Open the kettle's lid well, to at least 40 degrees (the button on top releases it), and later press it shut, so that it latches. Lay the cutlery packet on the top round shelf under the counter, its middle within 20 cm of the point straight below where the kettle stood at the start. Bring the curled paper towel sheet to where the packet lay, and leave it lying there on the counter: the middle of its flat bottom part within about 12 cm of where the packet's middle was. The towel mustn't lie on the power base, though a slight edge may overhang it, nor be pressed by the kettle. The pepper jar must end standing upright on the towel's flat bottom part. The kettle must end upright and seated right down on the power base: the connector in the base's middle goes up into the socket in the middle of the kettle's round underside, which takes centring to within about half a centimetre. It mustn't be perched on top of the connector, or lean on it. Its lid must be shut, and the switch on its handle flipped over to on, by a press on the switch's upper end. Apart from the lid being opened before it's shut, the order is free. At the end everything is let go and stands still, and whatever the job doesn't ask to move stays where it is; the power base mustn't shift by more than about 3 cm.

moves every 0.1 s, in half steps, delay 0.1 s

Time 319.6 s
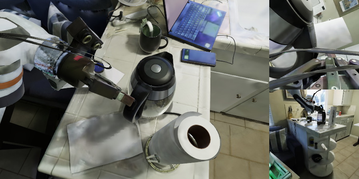C563 R499580282586522454495414449000e337528296

R505500497
R504500500
hold
hold
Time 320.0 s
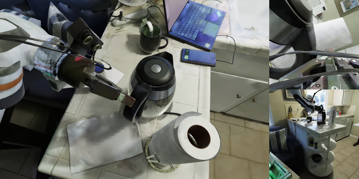C563 R500580281586523454496414449000e338529296

hold
hold
hold
hold
hold
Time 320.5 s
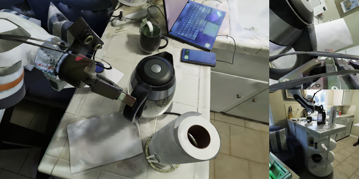C563 R500580282586523455496414449000e338529296

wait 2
R501510502
R506518506498498501500
R508526511498496501500
R512532514
